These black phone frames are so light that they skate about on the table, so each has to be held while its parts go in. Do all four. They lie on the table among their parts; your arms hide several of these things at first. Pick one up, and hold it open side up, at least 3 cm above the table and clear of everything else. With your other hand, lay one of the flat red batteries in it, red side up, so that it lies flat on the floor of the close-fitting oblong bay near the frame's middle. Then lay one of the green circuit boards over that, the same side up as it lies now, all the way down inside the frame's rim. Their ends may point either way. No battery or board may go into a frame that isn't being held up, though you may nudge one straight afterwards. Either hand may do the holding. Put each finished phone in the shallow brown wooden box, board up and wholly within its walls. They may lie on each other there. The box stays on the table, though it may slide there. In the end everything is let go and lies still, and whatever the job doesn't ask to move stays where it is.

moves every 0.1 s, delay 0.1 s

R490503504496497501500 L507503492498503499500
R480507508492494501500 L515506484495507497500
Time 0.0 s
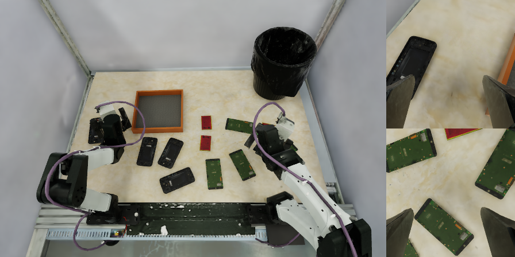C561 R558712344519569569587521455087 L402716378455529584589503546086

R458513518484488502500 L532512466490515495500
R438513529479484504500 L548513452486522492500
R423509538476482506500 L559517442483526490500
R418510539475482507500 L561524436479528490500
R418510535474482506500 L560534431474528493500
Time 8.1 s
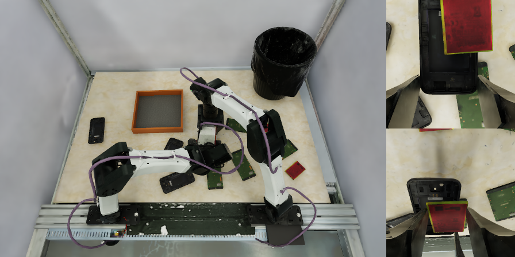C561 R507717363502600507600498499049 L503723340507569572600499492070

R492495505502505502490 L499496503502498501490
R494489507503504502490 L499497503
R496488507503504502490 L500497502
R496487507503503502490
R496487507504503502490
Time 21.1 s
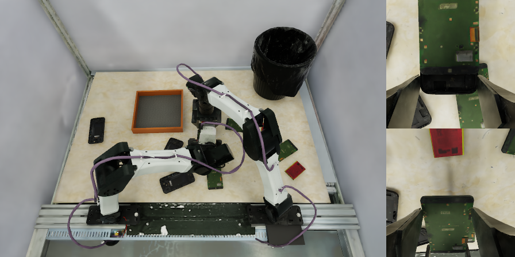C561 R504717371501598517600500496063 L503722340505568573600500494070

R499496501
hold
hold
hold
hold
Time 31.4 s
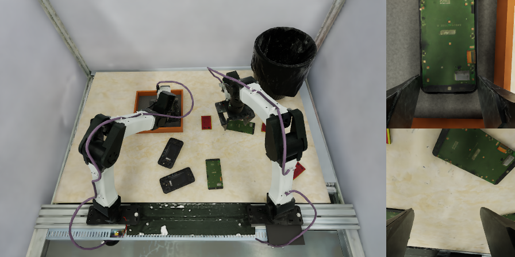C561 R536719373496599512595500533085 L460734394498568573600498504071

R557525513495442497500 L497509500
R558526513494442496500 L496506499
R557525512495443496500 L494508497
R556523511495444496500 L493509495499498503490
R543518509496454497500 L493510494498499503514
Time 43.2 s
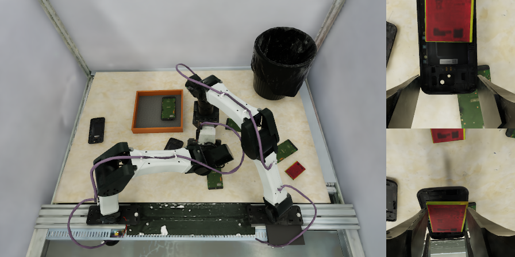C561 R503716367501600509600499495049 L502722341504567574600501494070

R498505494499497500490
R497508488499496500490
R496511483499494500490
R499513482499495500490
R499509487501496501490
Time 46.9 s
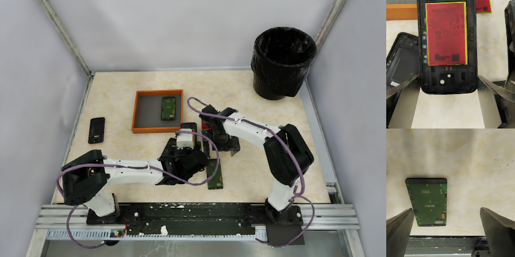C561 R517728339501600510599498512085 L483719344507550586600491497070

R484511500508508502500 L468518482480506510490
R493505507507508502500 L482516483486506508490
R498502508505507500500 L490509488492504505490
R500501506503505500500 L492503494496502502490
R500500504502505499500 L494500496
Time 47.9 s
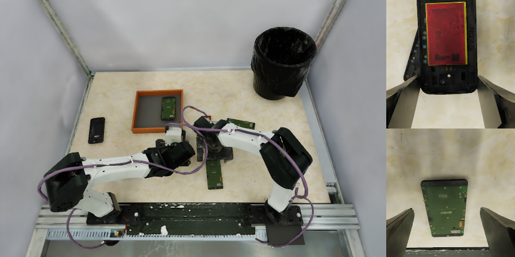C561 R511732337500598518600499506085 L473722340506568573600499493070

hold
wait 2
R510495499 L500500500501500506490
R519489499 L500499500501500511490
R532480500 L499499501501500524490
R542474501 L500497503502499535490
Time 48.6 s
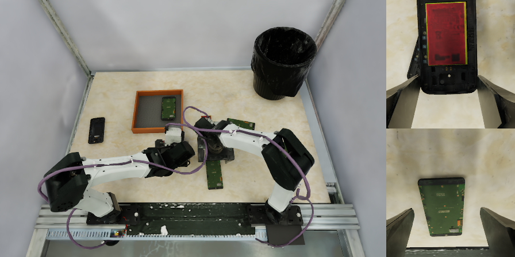C561 R513731337500598519600499505085 L472723339502569572600504493070

R536480500 L500496503503499535490
R526489495496497498500 L494496501503499532490
R513499492494496497500 L487495500503497512490
R507504491494496498500 L489493502504497495490
R505504493495497498500 L494493502503497478490
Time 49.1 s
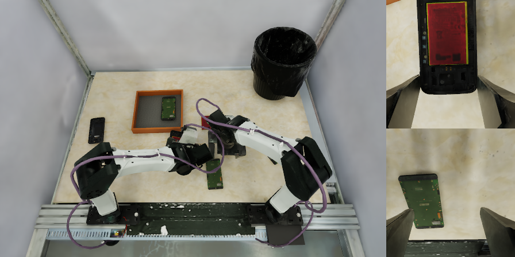C561 R522724339500598522600500503085 L473725339483569571594533491070

R504503494495497499500 L500492503503498467490
R504503494495497499500 L509492505502498469490
R504503494495498499500 L517494506502500475490
R503503495496498499500 L520497505501502485490
R502503497497499500500 L515501503500502491490
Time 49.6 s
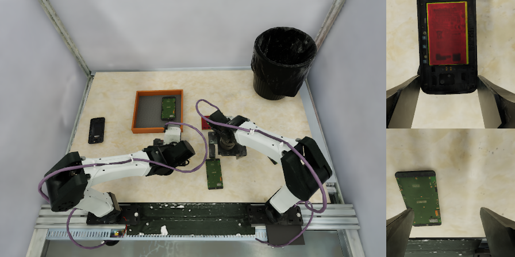C561 R523724338500598520600499505085 L469722339500569572600506495070

R501503498 L510500502500501495490
R500502499 L508498502501500496490
R500502499 L507498502501500497490
L506498502501500497490
L506498502
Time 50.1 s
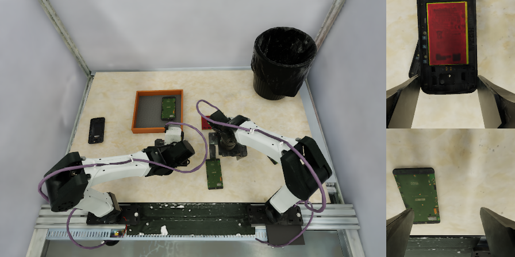C561 R523724337499598518600499506085 L471723339503570571600502493070

L505498502
L503499501
L502499501
hold
hold
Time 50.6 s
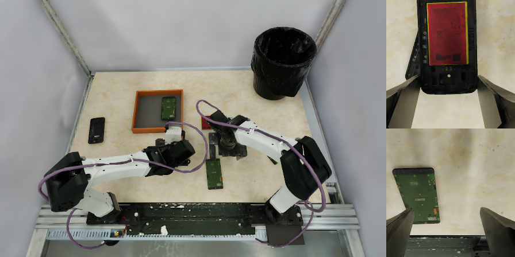C561 R523724337500599517600499506085 L472722340505569572600500493070

hold
R490506500
R481511500
R468519501
R456522503
R461513508505502502500
R470502513507503504500
R478491519509504505500
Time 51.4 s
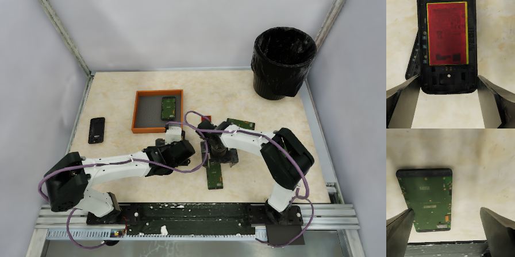C561 R516734332504599510599495510085 L473722340505569572600500493070

R483487520509504505500
R485488517508503504500
R487489516507503504500
R487489515507502503500
R488490513506502503500
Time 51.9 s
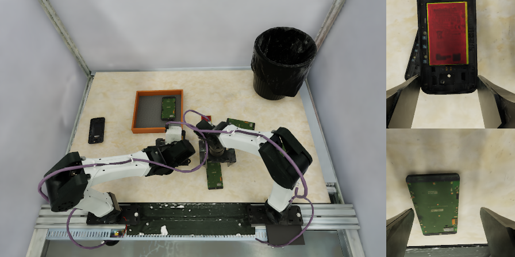C561 R514734334503599513600496507085 L473722340505569572600500493070

R492493509504501502500
R497497503
hold
hold
hold
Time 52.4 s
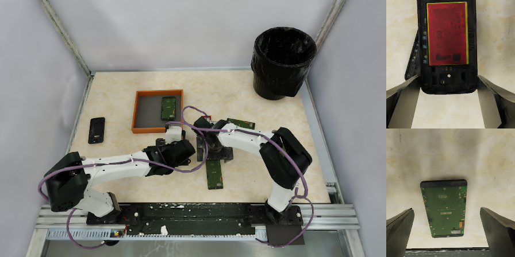C561 R512732337501598518600498505085 L473722340505569572600500493070

R500504499500499500496
R499508499500498500500
R498512499
R499516498499497500500
R501519497498497499500
R504521495497497498500
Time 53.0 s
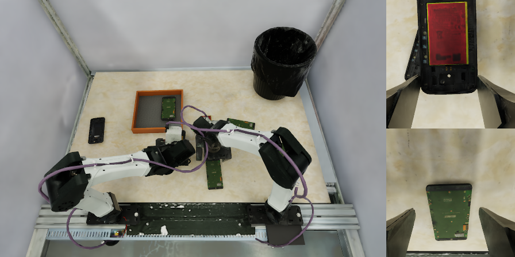C561 R510732339498598520600500505082 L473722340505569572600500493070

R506519493497497498500
R507520491497497497500
R508520490497497497500
R508521490496497497500
R509519490496497497500
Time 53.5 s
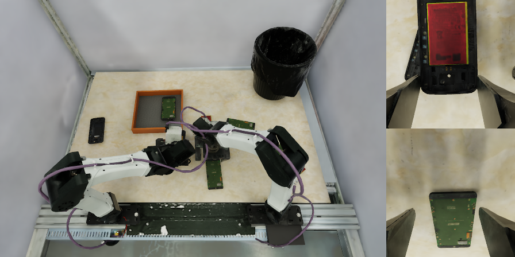C561 R509735339498598521600501505082 L473722340505569572600500493070

R508516490496497497500
R508513490496497497500
R509512490496497497500
R509512490496497497500
R509512490496497497500
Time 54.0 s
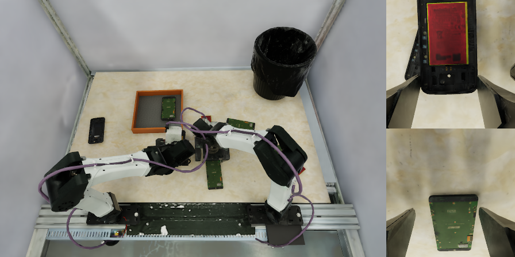C561 R509737339498598521600501506082 L473722340505569572600500493070

R508511490496497497500
R505508493497498498500
R502503496
R502503496
R502503496
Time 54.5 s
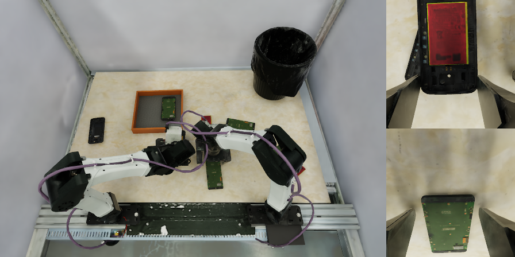C561 R510739338499598519600499508082 L473722340505569572600500493070

R502503496
R502503496
R502503496
R502503496
R502503496
R502503496
R502503496
R502503496498500500469
R502503496498500500469
R503503496498500499477
R504503496499500498489
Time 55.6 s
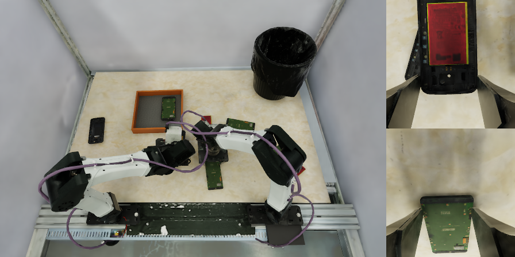C561 R510739338498598519600500508063 L473722340505569572600500493070

R504503497499500499489
R504503497499500499489
R504497496
R504490496
R509477505499501499490
R514464514499502499490
R525452533500504499490 L511500500
R530441554502506502490 L522500500501501500490
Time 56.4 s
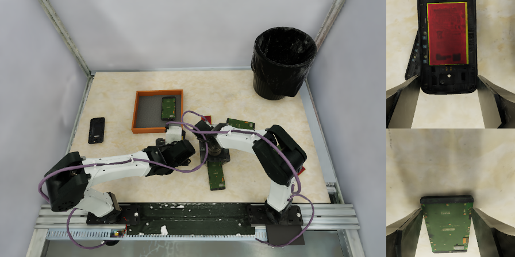C561 R513738337502599515600496508063 L473722340505569572600500493070

R533435568505506504490 L547499500502501500490
R536435570505505504490 L566498499504501499490
R532441562503503502490 L573497498505501498490
R526449555501502501490 L568496499506499498490
R496464539 L540496500505497499490
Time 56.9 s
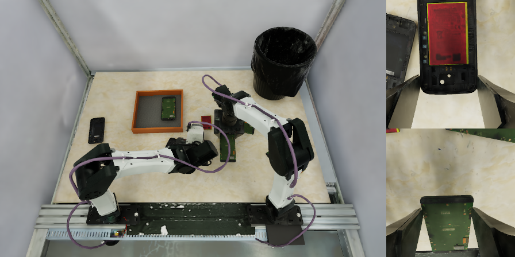C561 R527719363502598519600499495063 L495723340509570571599499488070

R469473525500499500490 L520495501505496500490
R445482511 L502495500504496501490
R433487505 L496496500504497502490
R440491503502503501490 L497496500504498502490
R451493506503505501490 L498497500504498501490
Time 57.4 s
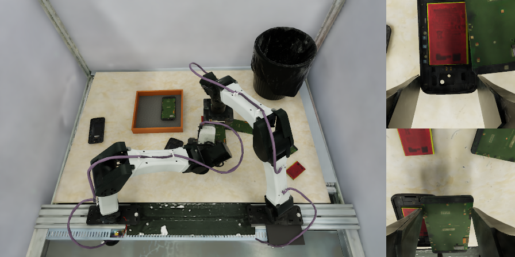C561 R513716371502599516600498501063 L503723340508569572599499490070

R473495507504507501490 L498497500504498501490
R487495508505507501490 L499497500504498501490
R495491509505506501490 L499497500503499501490
R497489510506505501490 L499498500
R498489508505504501490
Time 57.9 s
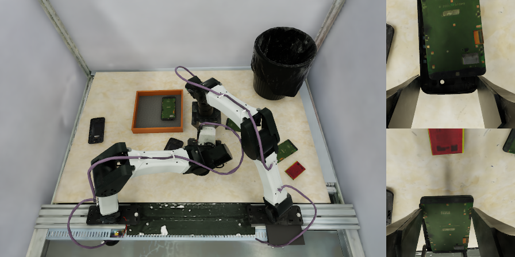C561 R504719370503599514600497499063 L502722340507567574600500491070

R498489508505504501490
R497489508505503501490
R497489508505503501490
R497489508505503501490
R497489507504502502490
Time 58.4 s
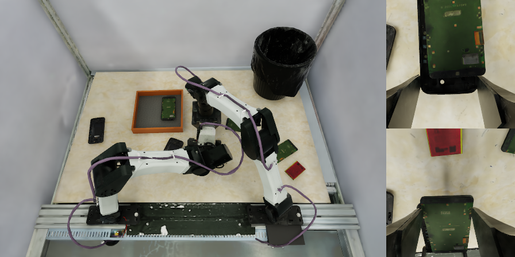C561 R504719370504599515600497497063 L502722340506566575600500491070

R496490506504501502490
R497491504503500502490
R498493503
R498495502
R498495501
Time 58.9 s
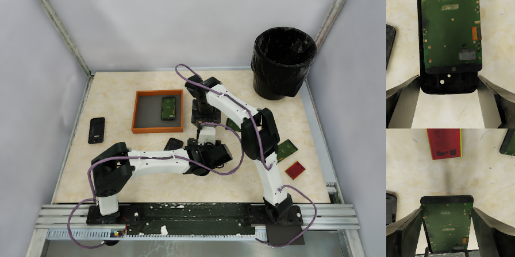C561 R504718372504598517600497495063 L502722340506566575600500491070

R499496500
R499496500
R499497500
R500497500
R500497500
R500497500
R500498499
hold
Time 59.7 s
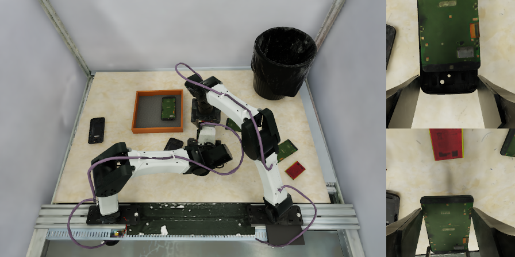C561 R503717372503598519600498495063 L502722340506566575600500491070

hold
hold
R500502499
hold
R500502499
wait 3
R500501497499501501490
R499500495
R499500489500502502490
R498500485500502502490
R498501484500502503490
R497502488500502503490
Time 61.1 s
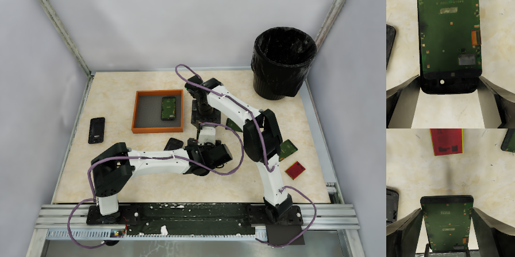C561 R503717369502598519600499496063 L502722340506566574600500491070

R498505491500503502490
R499509491499503501490
R499508492
R499508493
R499508495
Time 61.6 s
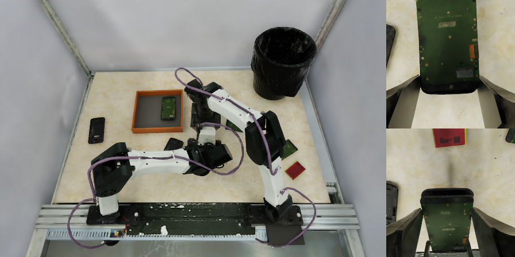C561 R503718366501598520600500495063 L502722340507567574600500491070

R500507496
R500506496
R500504497
R500503497
R501503496
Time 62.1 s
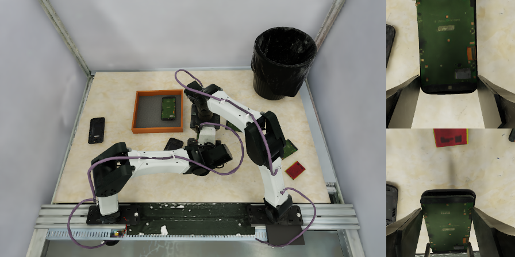C561 R502719366501598520600501495063 L502722340507567574600500491070

R501503496
R501502497
R500501498
hold
hold
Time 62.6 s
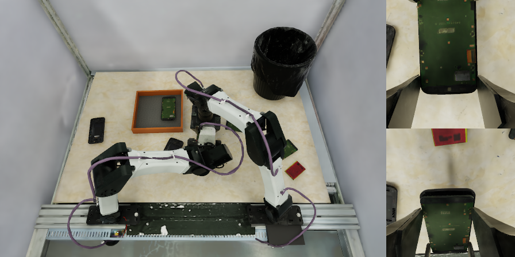C561 R503719365501598520600501493063 L502722340507567574600500491070

hold
hold
hold
R500500500500499500514
R500500500500499500513
R500500500500499500511
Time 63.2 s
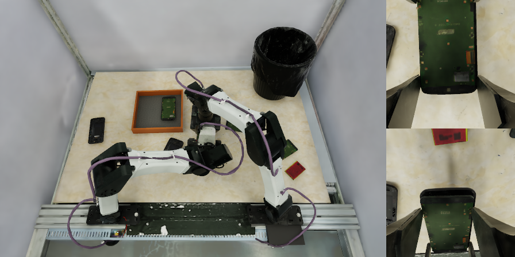C561 R502719365500598519600501493069 L502722340507567574600500491070

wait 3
R501496503
R502491506 L499500501
R515485510 L488500510
R528480513 L477500519500499500490
R532488525501498500500 L458500535500498499490
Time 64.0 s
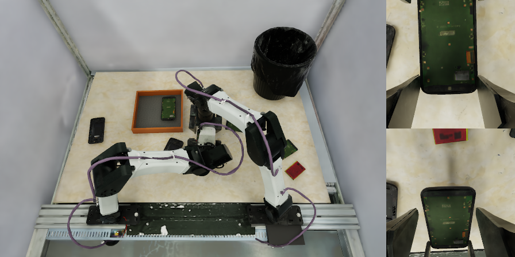C561 R503719365500598519600501494074 L501723340507567574600501490070

R533497536502497500500 L445497549501497499490
R513515552502494499512 L440496557502498498490
R492530564502491499512 L442495558502500498490
R477542572502490499509 L446496556502503497490
R476553566500489498500 L448497556502504497490
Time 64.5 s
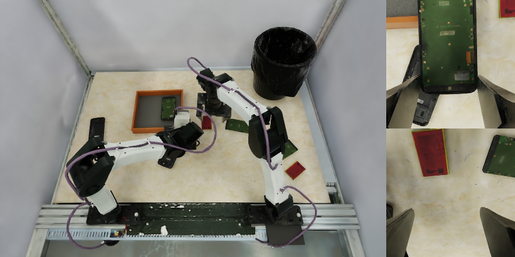C561 R509719382499597523600502496085 L477723358499568573600502500070

R486542547498492498500 L448498556502505498490
R494527531498494498500 L449497557502505498490
R503513513498496498500 L449497558503506498490
R508507505498498498500 L449498558503506498490
R509508502497499498500 L456498554503506498490
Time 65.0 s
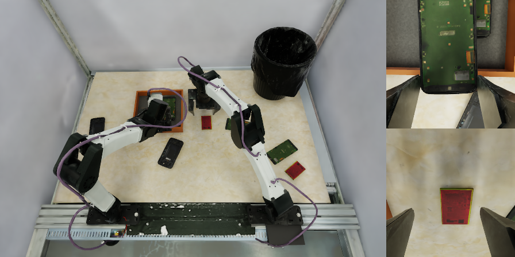C561 R501730397496597524600502506085 L450723379496569572600501504070

R508508501497500498500 L464499552503507498490
R508508502497500498500 L483498540504507497490
R507508503 L496498529504507497490
R506508503 L507497519504507498490
R505510501 L510497516504506498490
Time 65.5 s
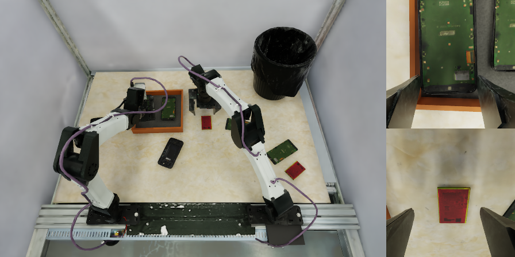C561 R503730397497597524600502506085 L435723390497570572600501504070

R503508499 L508497515504504498490
R499504499 L507498515504503498490
L506498515504502498490
R498498500 L506498515504502498490
R499497501 L506498513504502498490
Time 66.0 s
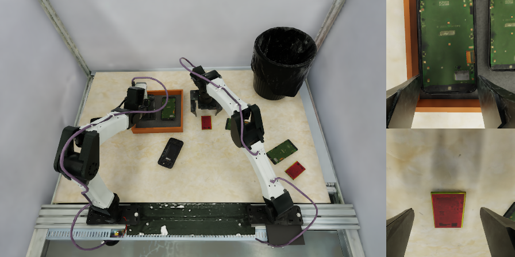C561 R504733397499598521600500506085 L436723391499569572600500501070

R499498501 L504497509503501498490
R499498501 L502497505
R499498501 L501498502
R499498501
R500498501 L500501499
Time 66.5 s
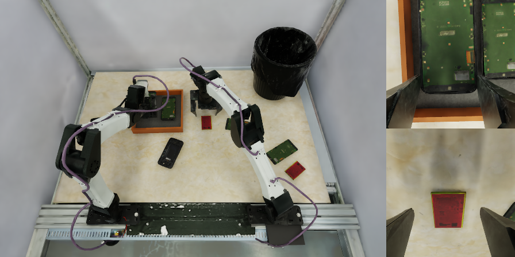C561 R504733397499598521600500506085 L438722394501567574600498499070

R500498501 L499502498
R500498501 L499502498
R499498501 L499501498
R499498501 L499501498
R499498501 L499502498
R500498501 L499501498
R500498501 L499501498
L499507498
L499512498
L499524498500501501490
L499535498
L498539497
L499537497
L499524500
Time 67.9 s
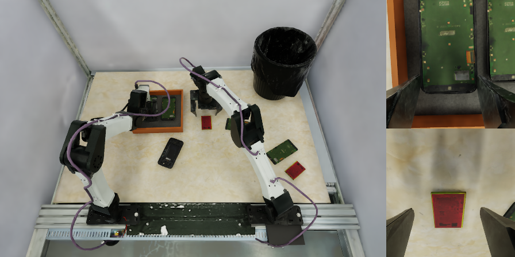C561 R504733397499598521600500506085 L438732394501568573600499499070

L500514501504501500490
L500507501504501500490
L500505499
L500505498
L499505497
